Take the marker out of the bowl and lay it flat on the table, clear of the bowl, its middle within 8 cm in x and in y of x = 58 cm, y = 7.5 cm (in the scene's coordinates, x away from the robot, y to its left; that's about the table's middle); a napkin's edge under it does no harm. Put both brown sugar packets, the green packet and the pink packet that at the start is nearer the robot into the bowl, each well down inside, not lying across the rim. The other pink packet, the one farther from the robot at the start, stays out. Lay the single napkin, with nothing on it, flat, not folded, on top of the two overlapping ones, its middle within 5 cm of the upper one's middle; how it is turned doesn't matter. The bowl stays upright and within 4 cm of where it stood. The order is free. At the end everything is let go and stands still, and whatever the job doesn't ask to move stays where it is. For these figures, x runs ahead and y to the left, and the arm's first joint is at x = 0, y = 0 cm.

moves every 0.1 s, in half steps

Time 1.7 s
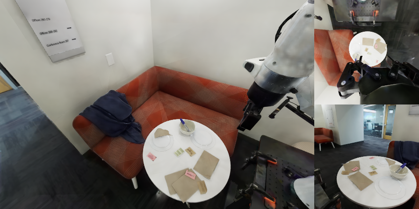C542 R573592325501599511442510419087e683512271

R496520518502502502460
R494540538504504506460
R493562556504504508461
R495574570506506508472
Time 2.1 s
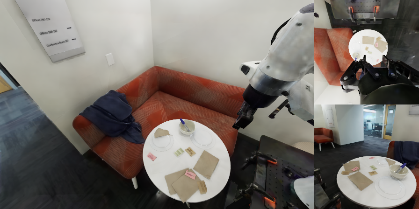C542 R572596328499599512441509420064e682512272

R495576572506506508481
R493574572506506508491
R493574572506504508500
R493572572508504508500
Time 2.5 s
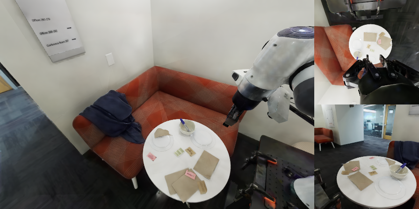C542 R570609339494599515437508422046e677511275

R495552554506502506500
R495554552506502506500
R493556556506504508500
R493564566508504508500
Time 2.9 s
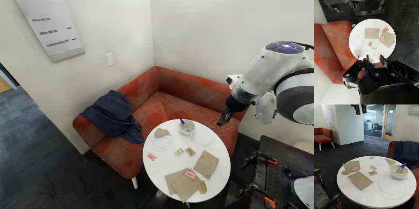C542 R569617347491598518436508424046e671510279

R497552552506504506500
R497556554504504506500
R493558556506506506500
R493564564506506508500
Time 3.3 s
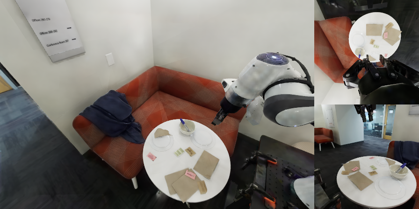C542 R568625355488597520434507425046e665509284

R494552550504506506500
R495556552504506506500
R491558556506508508500
R489566564506508508500
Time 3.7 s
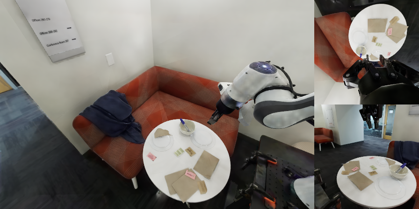C542 R567634363485596523433507426046e658510291

R492552550504506506500
R491556554504506506500
R487558560506508508500
R483564570506508510500
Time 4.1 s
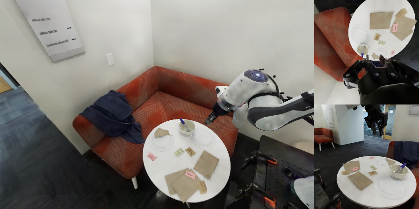C542 R566642370482595526431506428046e651511299

R487552554504508508500
R485556558504508508500
R481560560504508508500
R479566568504508510500
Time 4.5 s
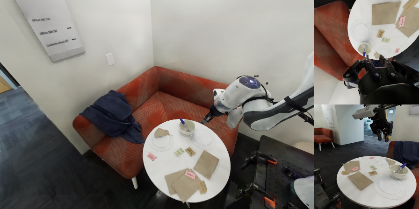C542 R566651377479593528429505430046e645515308

R483554554504506506500
R479560554504506506500
R475562556504506508500
R471570562506506510500
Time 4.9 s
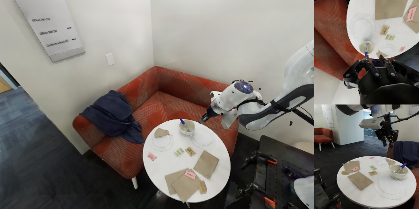C542 R565659385476592531427503432046e637520316

R476556550504506506500
R476562550504506506500
R473566554506506508500
R471572560508506510500
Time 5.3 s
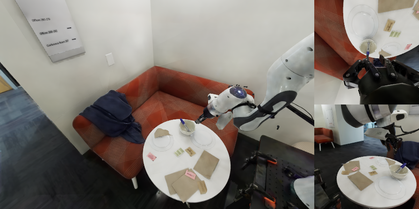C542 R563668392473590533425502434046e628528321

R476558548506504506500
R472566548506504506500
R471566552506506508500
R473562554506508508500
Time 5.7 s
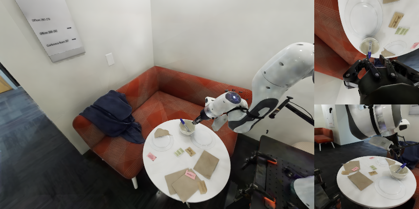C542 R560677398471589535424501435046e618537325

R472564548504506506500
R472558542504506506500
R474548538504506506500
R478540534504504506500
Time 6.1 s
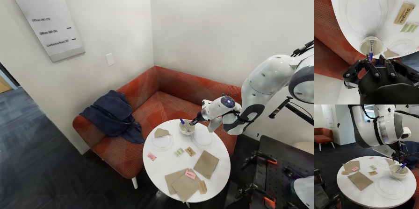C542 R558685403469588537423500437046e613545329

R482532528504504504500
R484526524
R486522522
R486518520
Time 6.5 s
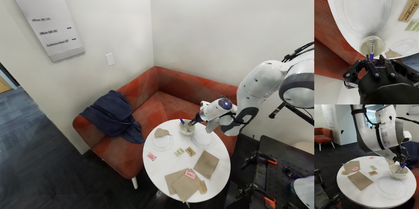C542 R556689405469587538423500437046e610550330

R488518518
R488518516
R490516514
R492512512
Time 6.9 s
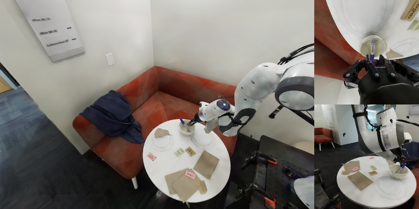C542 R555691407469587538423501437046e609552331

R494508510
R494504508
R496502508
R496502506
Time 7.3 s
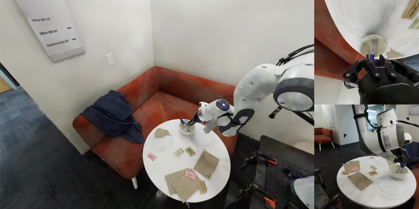C542 R555692408469587539422500437046e609553331

R498502504
hold
hold
hold
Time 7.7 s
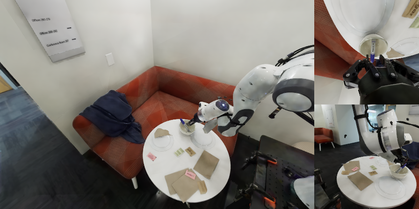C542 R554692408469587539422500438046e608554332

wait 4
R492522502
R484542508498502500500
R484542508
R482550514
R484548518
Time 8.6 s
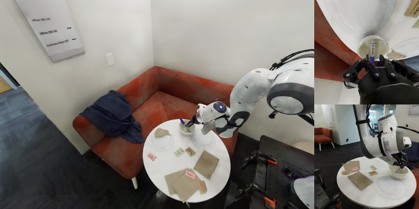C542 R553697409469587538421499438046e607559334

R484544520
R486538518502502498500
R488532516
R488526514
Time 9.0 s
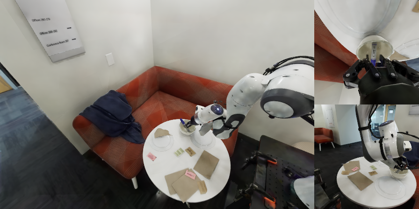C542 R551703411469587539421499439046e606564335

R488524510
R490522510
R492522510
R494522510
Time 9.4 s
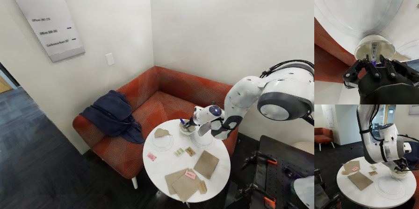C542 R549705412468586539421499439046e605568336

R498516508
R500512508
R500508506
R502504504
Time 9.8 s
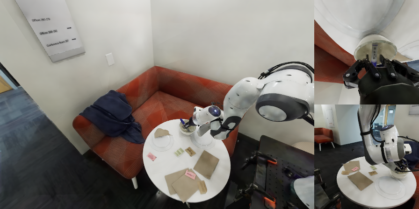C542 R549706413468586539421499439046e605569337

R502504502
R502504500
R502504500
hold
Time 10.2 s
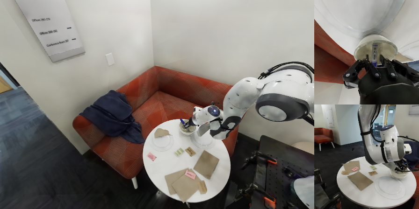C542 R549707413469587539421499439046e605569337

hold
hold
hold
hold
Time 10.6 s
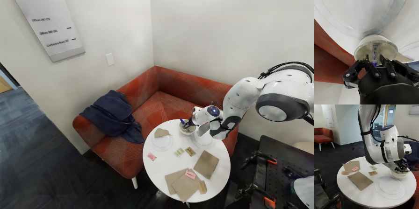C542 R549707413470587539421500439046e605569337

R500498500500500500460
R500498500500500500460
R500498500500500500460
R500498500500500500467
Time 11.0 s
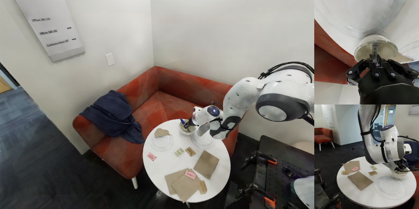C542 R549707413470587539421500439021e605569337

R500498500500500500477
R500498500500500500479
R500470500500500500479
R500442500500500500479
R500398496496498496490
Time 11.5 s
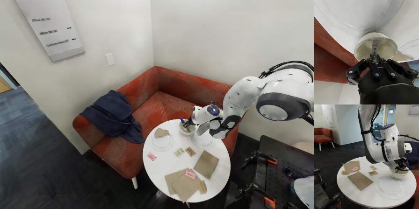C542 R548704414469586540420500440020e606567337

R504364488492494492490
R500370458488488486490
R495388434486484484490
R491418414486482484490
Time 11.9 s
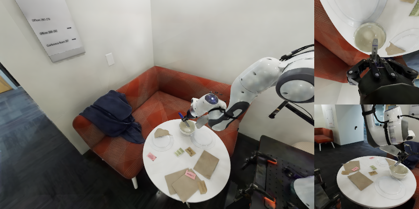C542 R544688412472590535422500438020e615553338

R485460398486482484490
R483492392488482484490
R481510394488482484490
R489512422492486486490
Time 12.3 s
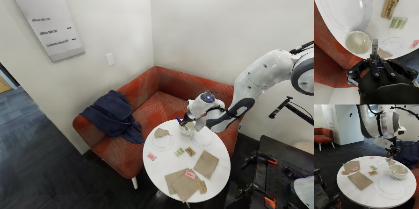C542 R538686397476594526426500433020e618547336

R487510428492486486490
R485508428492486486490
R477508420492486486490
R481502438494490490490
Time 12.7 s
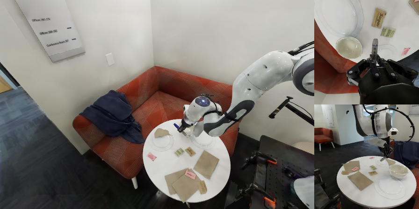C542 R534688386480596520430501429020e616547335

R477502440494490490490
R473504436494488488490
R467508426492486486490
R471508442494488488490
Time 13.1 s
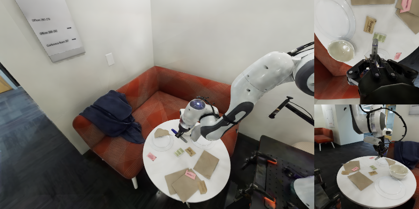C542 R530689375485598515433501426020e615547333

R469512440494488488490
R467516436492488488490
R461522428490488488490
R465522444492490490490
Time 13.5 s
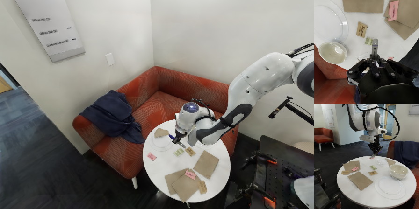C542 R525690364490599509437501423020e613547331

R463528442492488490490
R461532440492488490490
R457536430492486488490
R463532446494490492490
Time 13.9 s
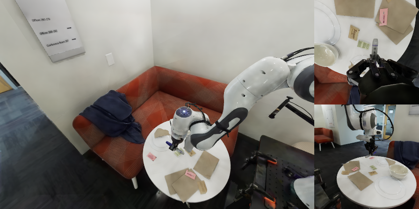C542 R520692354495600504441500419020e609551330

R468552458494490490490
R474572468492490490490
R478580476492490490490
R482586488494492494490
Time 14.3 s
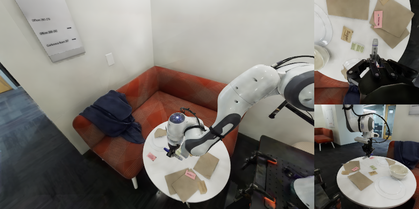C542 R518699348499600500444500417020e605557330

R486580498498494498490
R490572504
R492560508
R490550512
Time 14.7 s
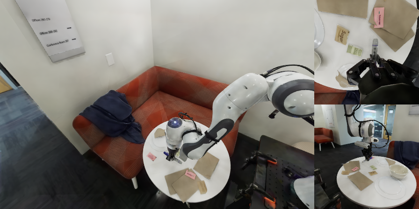C542 R518708347501600497444498417020e603564331

R490542512504496502490
R490538512504496502490
R490536512506496502490
R492536512506496502490
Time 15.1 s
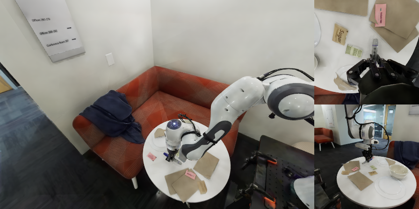C542 R517711347501600497444498417020e602567332

R492536510506496502490
R492532510506496504490
R492526510506496504490
R492522510506496504490
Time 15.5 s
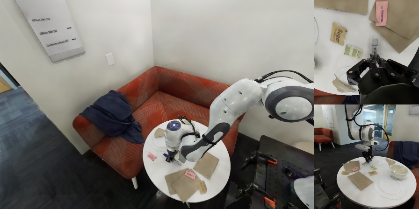C542 R517714347501600497444498417020e601569331

R492518510506496504490
R492516510506496504490
R494516510506496502490
R496514508504496502490
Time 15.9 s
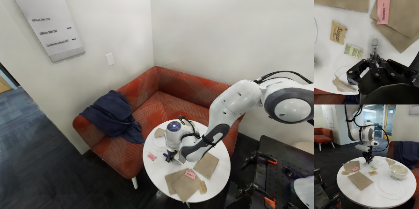C542 R517715348501600499445499417020e600570331

R496510504
R496506502
R500500502
hold
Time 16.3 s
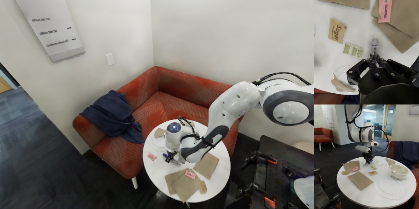C542 R516716348500600499446500416020e600571330

hold
hold
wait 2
R502498500500500500540
R502496500500500500540
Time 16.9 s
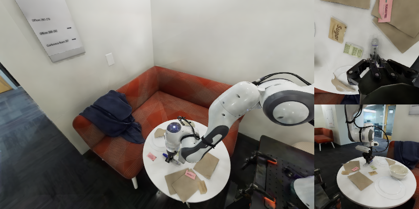C542 R516716348500600500446500416025e600571330

R502496500500500500540
R502496500500500500540
R502470500500502500538
R502446500500502500529
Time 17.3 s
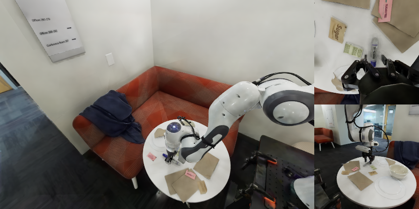C542 R516715349500600500446500416062e600570330

R528422510500512500519
R560408515498522498510
R592430523498530496500
R610456527498532496500
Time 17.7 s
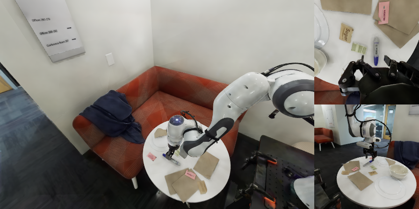C542 R518707352499600500441499419077e603562331

R614480525498532496500
R612494521498530498500
R608498519498530500500
R600496519498530500500
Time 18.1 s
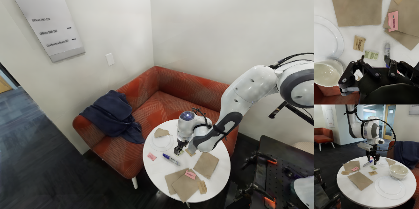C542 R535707359500600500430500429077e609556333

R598500521498530500500
R592502519498530500500
R576500513498526500500
R552512501500524500500
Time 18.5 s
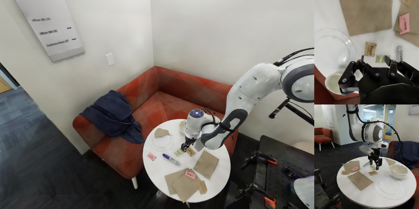C542 R548709364500600499422499438077e612554336

R532520494500520500500
R516526488500518500500
R508528488500516500500
R502532488500512500500
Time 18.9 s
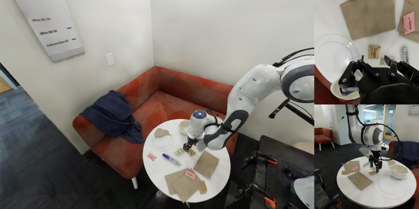C542 R551712365500600500418499443077e612554336

R498532488500510500500
R494530490500508500500
R492528492500506500500
R490528496500506500500
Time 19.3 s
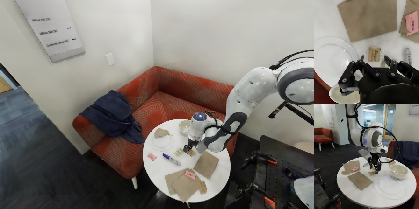C542 R552715364500600499417499444077e611556337

R488530498500506500500
R488526498500506500500
R488520498
R490514496
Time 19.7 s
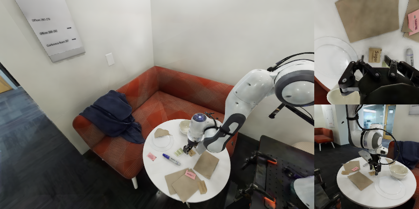C542 R552717364500600499417499444077e610558337

R490510496
R492508496
R494506498
R498504498
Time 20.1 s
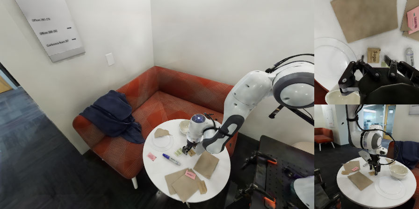C542 R550718363500600499416499446077e609559337

hold
hold
hold
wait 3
R500498500500500500460
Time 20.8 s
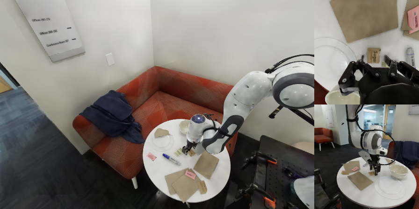C542 R550718363500600499416499446075e609560337

R500498500500500500460
R500498500500500500460
R500498500500500500460
R500498500500500500460
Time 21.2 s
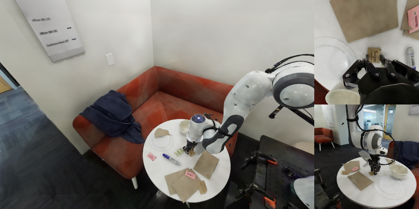C542 R550718364500600500416499446048e609560337

R502500498500500498460
R502500498500500498460
R502500498500500498460
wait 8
R502474500500498500490
R502448500
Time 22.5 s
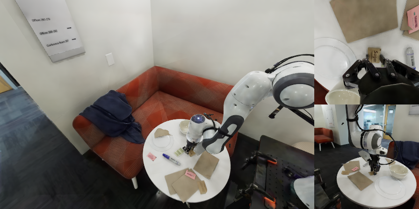C542 R550718363500600500416500446047e610558336

R502406502500492500490
R504370500498486500490
R506346506498482500490
R514336516496478502490
